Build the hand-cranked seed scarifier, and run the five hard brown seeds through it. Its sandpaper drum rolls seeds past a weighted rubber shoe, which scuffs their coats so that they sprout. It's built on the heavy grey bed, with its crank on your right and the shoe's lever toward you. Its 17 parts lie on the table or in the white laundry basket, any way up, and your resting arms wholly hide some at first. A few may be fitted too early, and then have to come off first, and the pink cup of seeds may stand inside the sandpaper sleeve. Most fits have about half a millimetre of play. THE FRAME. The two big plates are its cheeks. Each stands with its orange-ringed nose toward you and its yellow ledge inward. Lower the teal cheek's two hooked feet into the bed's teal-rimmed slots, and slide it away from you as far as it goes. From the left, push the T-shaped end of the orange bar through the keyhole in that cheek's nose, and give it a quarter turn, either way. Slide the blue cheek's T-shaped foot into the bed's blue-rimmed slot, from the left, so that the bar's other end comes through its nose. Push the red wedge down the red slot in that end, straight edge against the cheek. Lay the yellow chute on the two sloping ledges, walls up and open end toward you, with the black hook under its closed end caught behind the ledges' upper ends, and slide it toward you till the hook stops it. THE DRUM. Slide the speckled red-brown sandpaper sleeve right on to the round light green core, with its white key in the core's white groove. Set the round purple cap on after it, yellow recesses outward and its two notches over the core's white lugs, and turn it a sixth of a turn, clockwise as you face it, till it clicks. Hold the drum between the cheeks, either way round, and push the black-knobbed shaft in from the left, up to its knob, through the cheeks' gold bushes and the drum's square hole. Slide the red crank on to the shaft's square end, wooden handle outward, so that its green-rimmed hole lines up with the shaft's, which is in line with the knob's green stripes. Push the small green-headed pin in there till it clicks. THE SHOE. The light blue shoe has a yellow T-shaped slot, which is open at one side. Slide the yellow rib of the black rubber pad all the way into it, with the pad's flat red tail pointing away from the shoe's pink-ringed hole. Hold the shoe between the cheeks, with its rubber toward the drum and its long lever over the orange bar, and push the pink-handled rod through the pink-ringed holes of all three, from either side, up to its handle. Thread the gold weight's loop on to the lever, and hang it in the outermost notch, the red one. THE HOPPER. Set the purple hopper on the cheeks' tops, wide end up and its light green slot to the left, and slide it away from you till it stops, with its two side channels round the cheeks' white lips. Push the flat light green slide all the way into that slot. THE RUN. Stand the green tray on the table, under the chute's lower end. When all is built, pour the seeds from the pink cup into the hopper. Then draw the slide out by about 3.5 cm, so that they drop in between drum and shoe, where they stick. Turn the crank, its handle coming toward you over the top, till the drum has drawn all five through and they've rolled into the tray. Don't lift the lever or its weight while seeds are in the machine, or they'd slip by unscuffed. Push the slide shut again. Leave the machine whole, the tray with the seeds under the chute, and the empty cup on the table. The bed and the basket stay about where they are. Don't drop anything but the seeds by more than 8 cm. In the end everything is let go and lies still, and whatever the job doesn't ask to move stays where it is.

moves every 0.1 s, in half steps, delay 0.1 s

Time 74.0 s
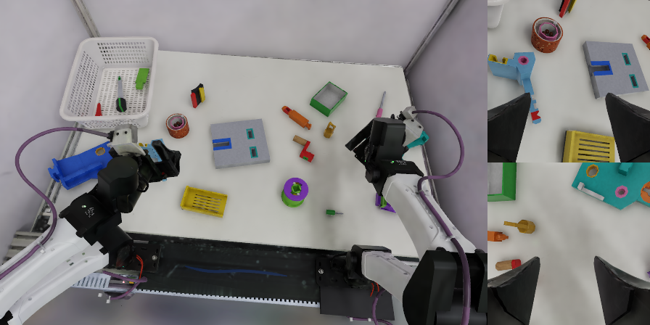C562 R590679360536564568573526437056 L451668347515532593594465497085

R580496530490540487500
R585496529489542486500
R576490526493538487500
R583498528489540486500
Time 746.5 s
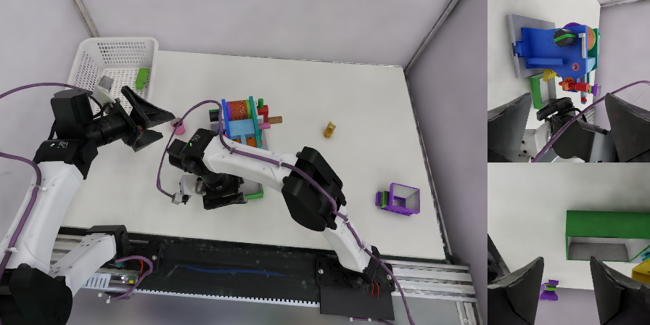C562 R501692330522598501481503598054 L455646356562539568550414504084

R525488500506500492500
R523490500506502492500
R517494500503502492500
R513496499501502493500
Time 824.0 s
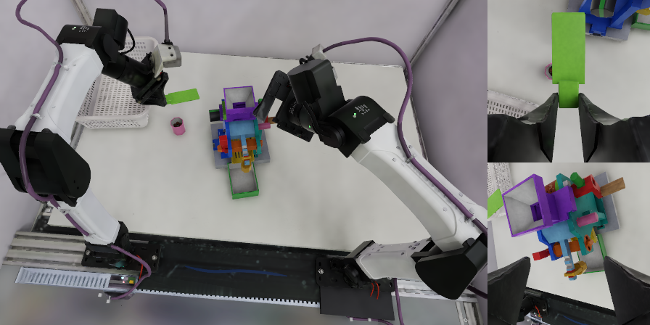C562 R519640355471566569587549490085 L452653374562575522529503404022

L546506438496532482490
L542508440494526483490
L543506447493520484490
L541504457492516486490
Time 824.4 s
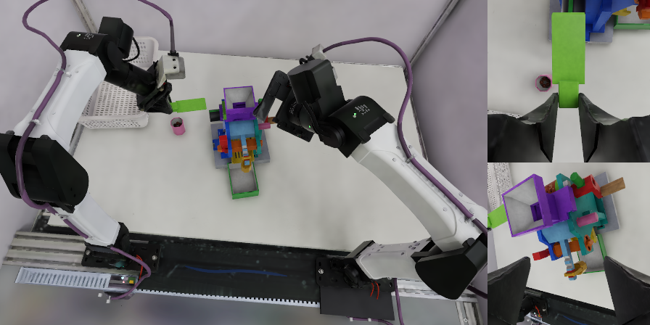C562 R519640355471566569587549490085 L456654369567573516519505402022

L541504465492512486490
L537506472490510487490
L533506476490506487490
L530506479490504487490
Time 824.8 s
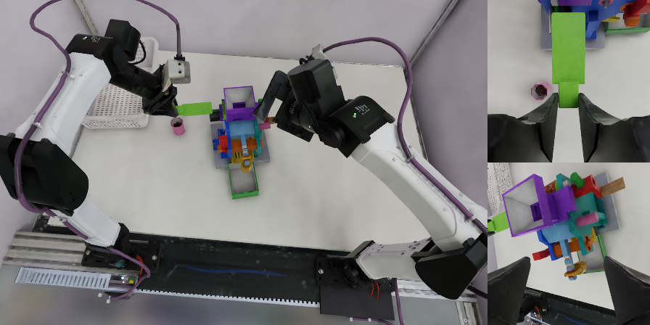C562 R519640355471566569587549490085 L460653368568572514514505401022

L531508480489502489490
L531508480489502489490
L527510479487502490490
L519510479487500490490
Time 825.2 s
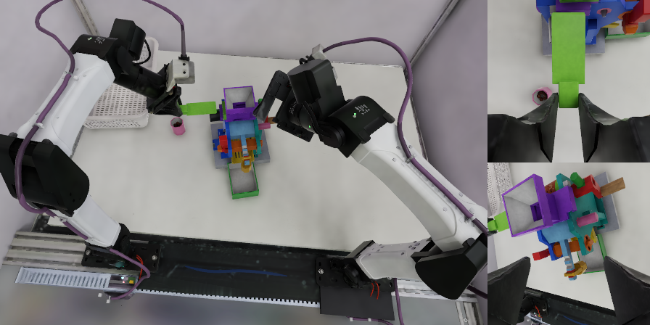C562 R519640355471566569587549490085 L463653368569571514513507401022

L513512479486500491490
L512512477486500491490
L512512477486500491490
L512512477486500491490
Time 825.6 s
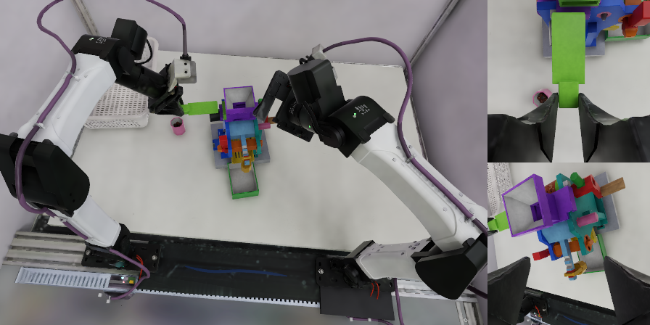C562 R519640355471566569587549490085 L463653368569571514514506401022

L511508480489502491490
L509502486493502493490
L506498492496502496490
L501500493
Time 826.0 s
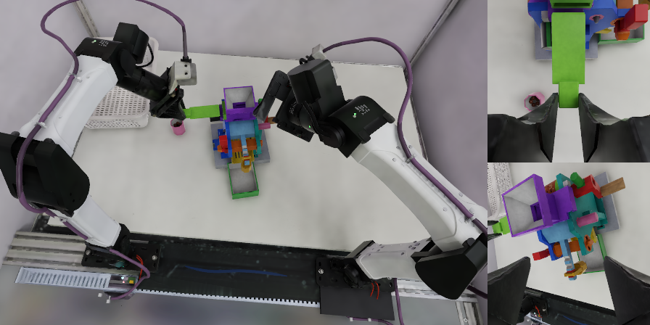C562 R519640355471566569587549490085 L465654366572569510513501401022

L500500494
L499500496
L499502496
L499502496
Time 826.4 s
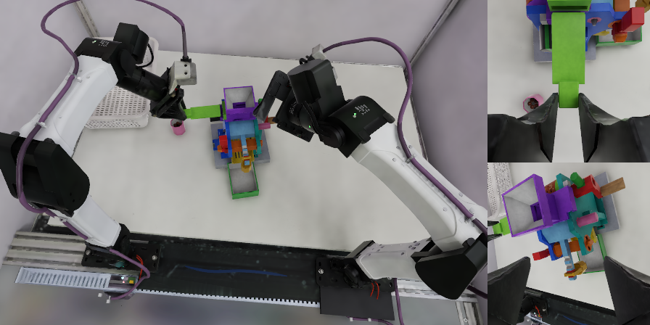C562 R519640355471566569587549490085 L465654366572569510513500401022

hold
hold
hold
hold
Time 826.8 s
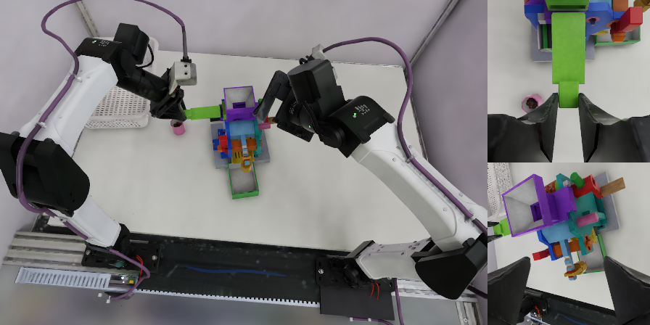C562 R519640355471566569587549490085 L465654365572569509513500401022

hold
L501500501
L506500503
L507500504
L507500504
L507500507
L508500509
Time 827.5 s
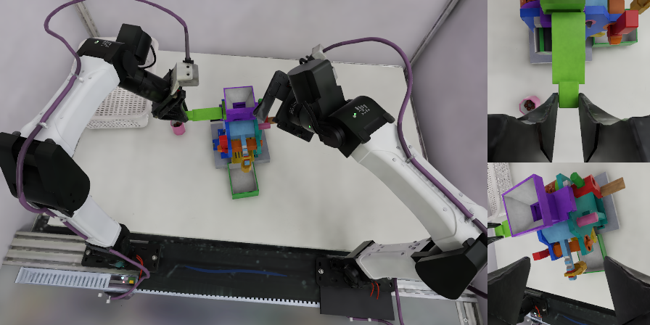C562 R519640355471566569587549490085 L466654364572569508512499401022

L511500511
L511500514
L513500516
L517498517
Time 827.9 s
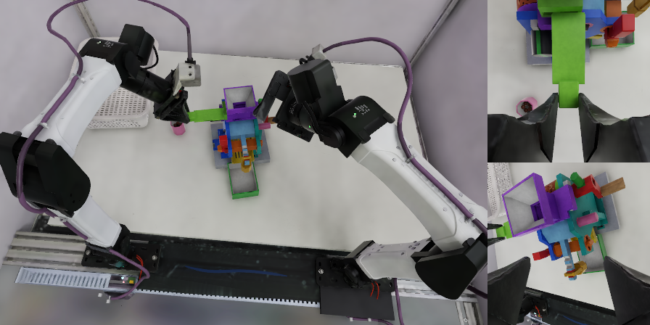C562 R519640355471566569587549490085 L467654364572569507513497401022

L515498519506500500490
L515496519507500499490
L517496520509502497490
L517496520509502497490
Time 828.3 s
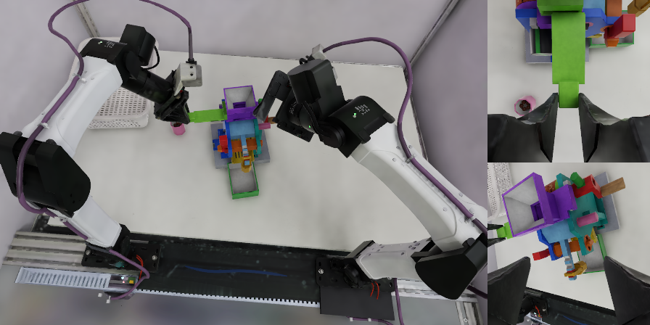C562 R519640355471566569587549490085 L467655364571570507514496401022

L517496520509502497490
L517496520509502497490
L515496519509502497490
L515496519509502497490
L514494520509502497490
L514494520507502496490
L514494520507502496490
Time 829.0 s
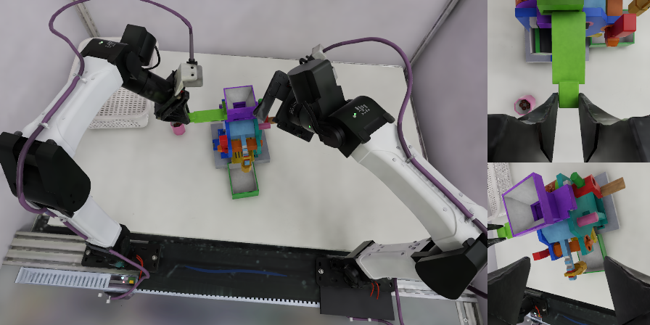C562 R519640355471566569587549490085 L467655364570571508514497401022

L515494519507502496490
L514494520507502496490
L506496514506500497490
L500496508504500499490
L494498506501500499490
L490498501500498500490
L487500498
L487500498
L487500498
L487500498
L487500498
L489500497
L490500496
L492500497
L492498500
L494496503501498499490
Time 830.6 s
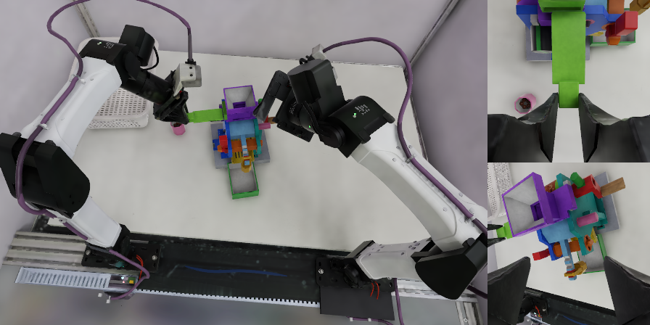C562 R519640355471566569587549490085 L466655364570570508515497401022

L497494506504498499490
L499494507504496499490
L500496506
L500498503
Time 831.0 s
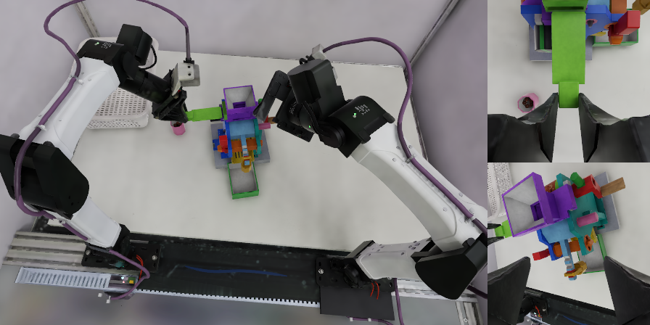C562 R519640355471566569587549490085 L466654365571570511515500401022

hold
hold
hold
hold
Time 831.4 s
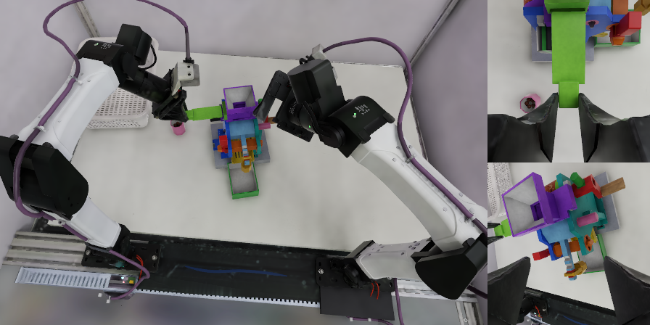C562 R519640355471566569587549490085 L466654365571569511515500401022

hold
hold
L503502500
L507502499
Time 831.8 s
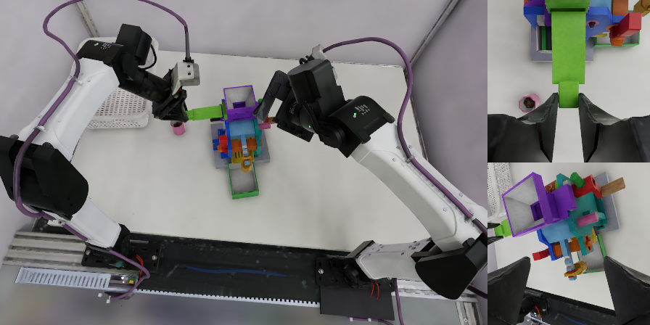C562 R519640355471566569587549490085 L466654365571569511517499401022

L511502500
L514500500
L516500502
L516500502
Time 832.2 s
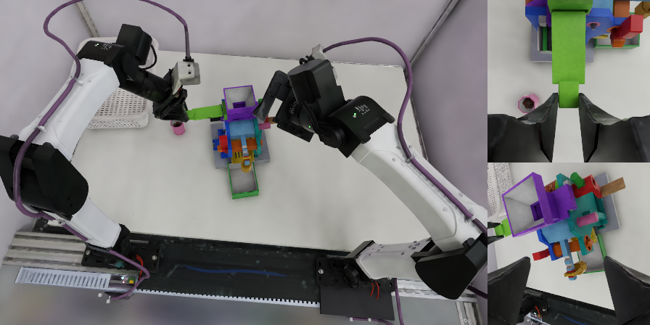C562 R519640355471566569587549490085 L467654365571569512518498402022

L517502503
L521502504
L521500504
L517500506
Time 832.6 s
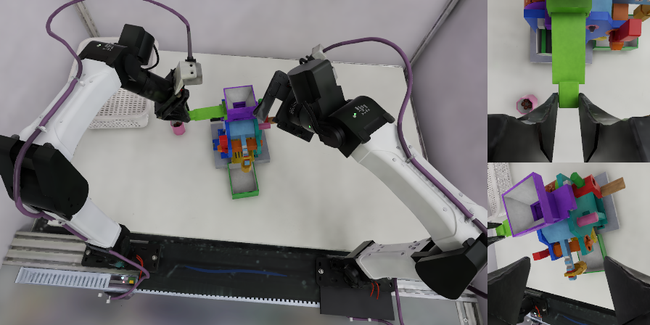C562 R519640355471566569587549490085 L468654364571570511518498402022

L513500507
L513500507
L513498507
L513498507
L510498507
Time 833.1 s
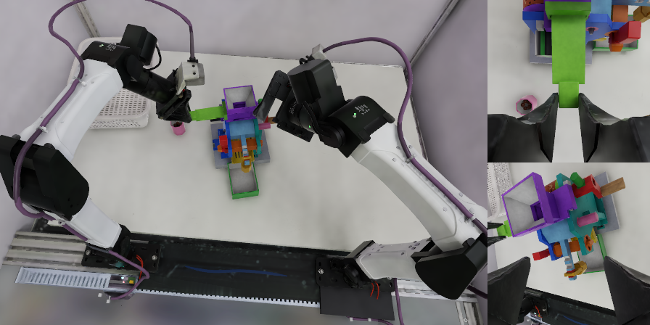C562 R519640355471566569587549490085 L469654365570570512518498402022

L508498506
L507498504
L503498503
hold
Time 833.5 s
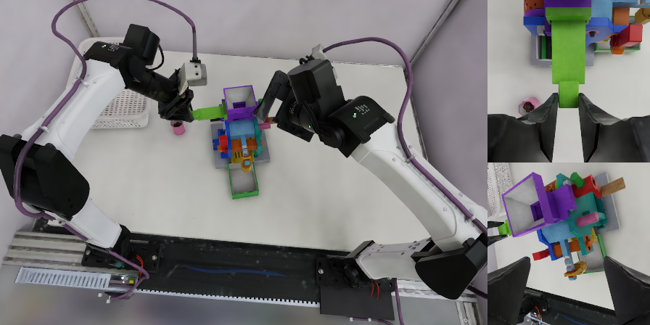C562 R519640355471566569587549490085 L470654365570570512517500401022

hold
hold
hold
hold
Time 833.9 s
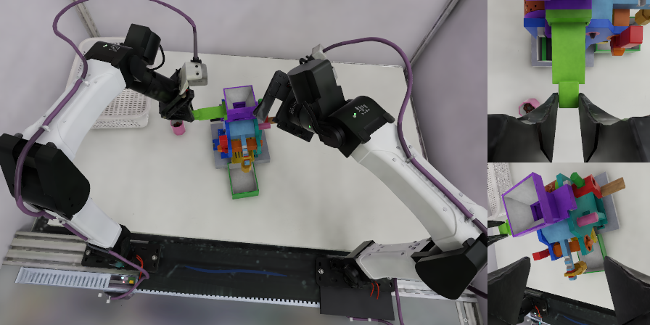C562 R519640355471566569587549490085 L470655365571570512517499401022

hold
hold
hold
L507500499
L513500502
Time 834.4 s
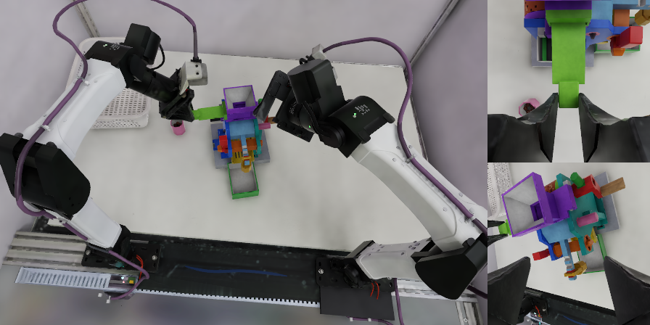C562 R519640355471566569587549490085 L470654365571570512517499401022

L516500504
L518500507
L518498510500500500490
L518498510
L514498509
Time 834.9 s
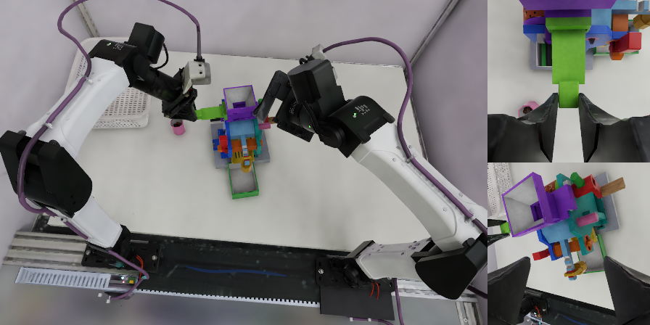C562 R519640355471566569587549490085 L472654366571570510516498401022

L507498507
L506498506
L506498506
L506498506
L506500506
L506500506
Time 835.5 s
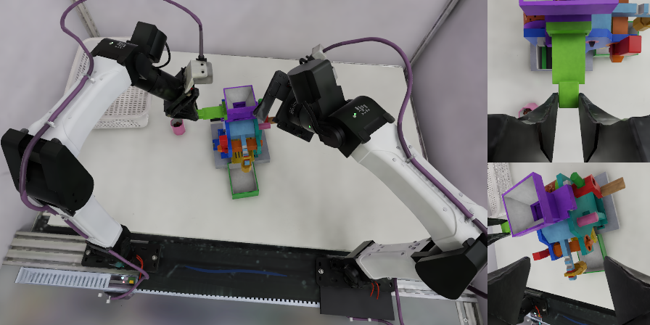C562 R519640355471566569587549490085 L473654366571570510516498401022

L506500506
L504500507
L504500507
L504500507
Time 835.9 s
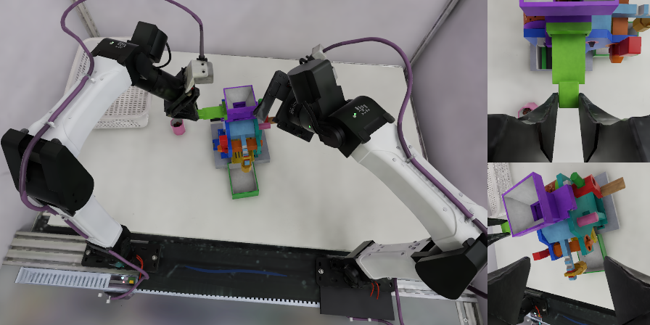C562 R519640355471566569587549490085 L473654366570570510516498401022

L504500507
L504500507
L508500506
L516500504
L514500506
L518500507
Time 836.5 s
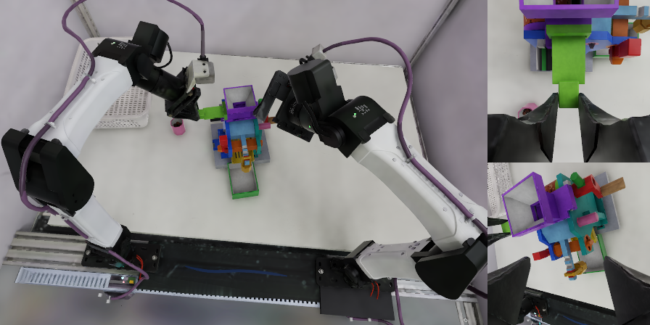C562 R519640355471566569587549490085 L475654366570570511516499401022

L510502507500500497490
L506500509
L500500506
L499500504
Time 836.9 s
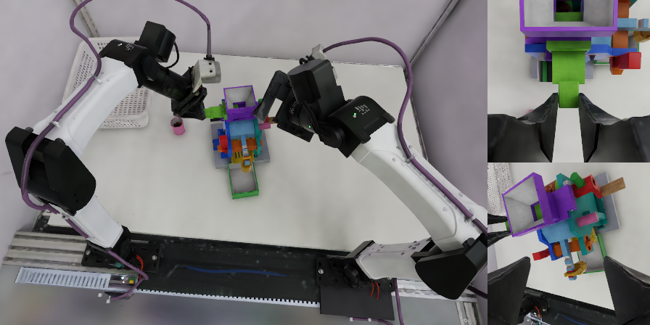C562 R519640355471566569587549490085 L477654367571570511516499401022

L497500506
L497500506
L497500506
L497500506
L497500506
L496500504
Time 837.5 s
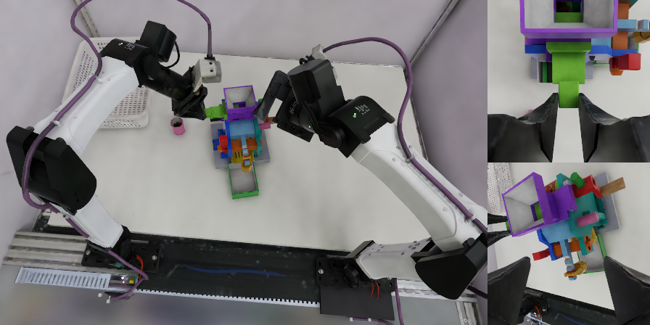C562 R519640355471566569587549490085 L477654367571570511516498401022

L499500504
hold
L508500503
L516500502
L520500503
L521500507
L527500507503500497490
L524502507
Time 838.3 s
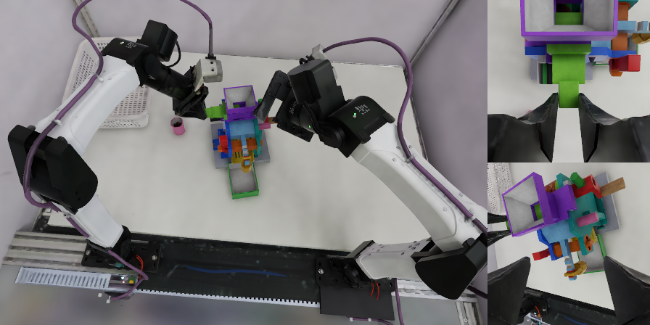C562 R519640355471566569587549490085 L479654367571569510516498401022

L521502507
L513502504
L508502503
L508502503
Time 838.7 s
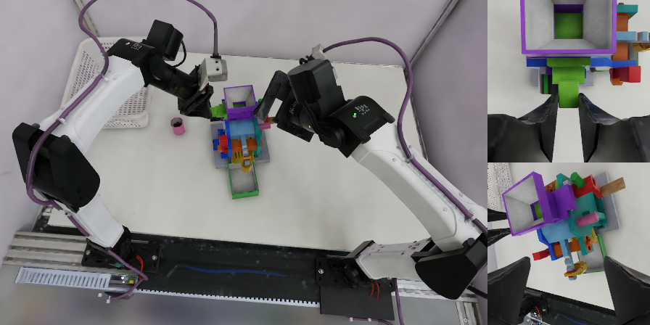C562 R519640355471566569587549490085 L482654368572568510516498401022

L506502503
L504502501
L504502501
L503502503
hold
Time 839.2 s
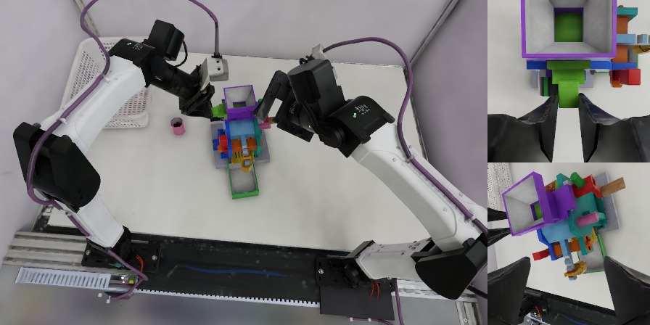C562 R519640355471566569587549490085 L482654368572568510516498401022

hold
hold
L501502501503500503536
L501502501501500501536
L500502503501500501533
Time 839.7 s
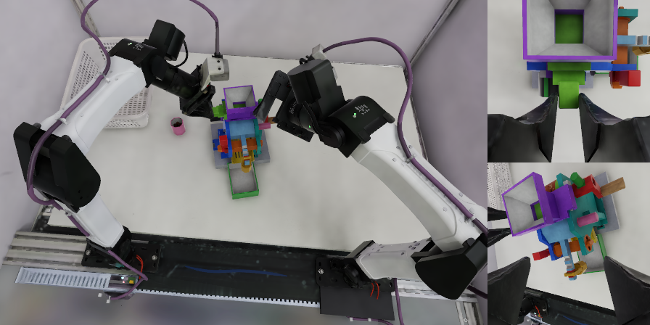C562 R519640355471566569587549490085 L484653369573567512515501401054

L486508494496498504500
L480508489493498507500
L480508489493498507500
L480508489493498507500
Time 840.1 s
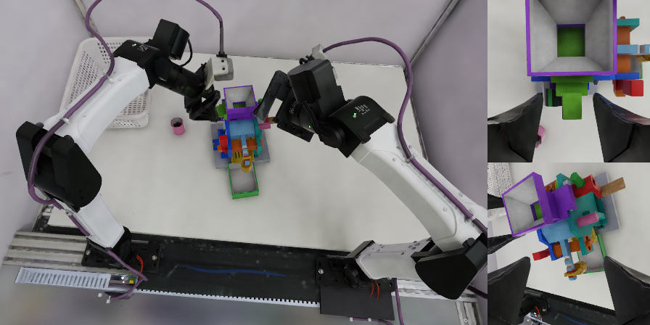C562 R519640355471566569587549490085 L485654369573567512515501401057

L473496490493498504500
L468484490494500500500
L462470490
L462462487
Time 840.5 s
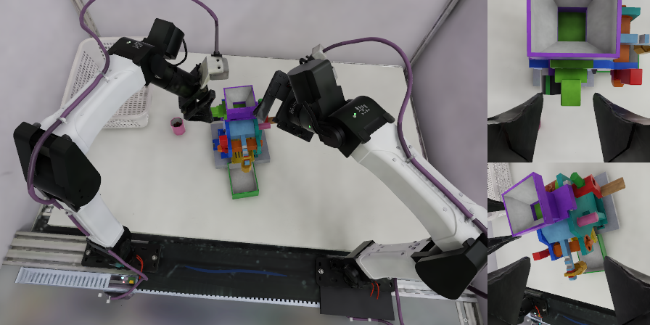C562 R519640355471566569587549490085 L479653369571569512518498402057

L470460481500506497500
L479462479500508494500
L492472477500508494500
L499478479500508494500
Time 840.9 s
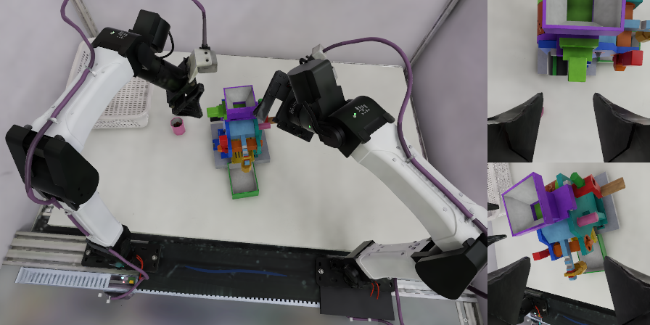C562 R519640355471566569587549490085 L474649369570570512519498402057

L507482482501508493500
L509480486503508492500
L510480487503508492500
L510480487503508492500
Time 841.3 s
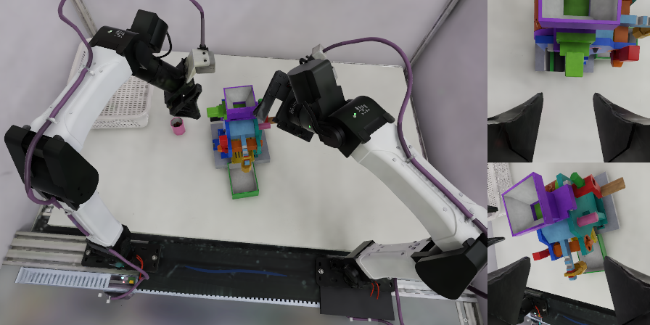C562 R519640355471566569587549490085 L474649368570571511518497402057

L507482490504506493500
L506484492503504494500
L503488494
L503496497
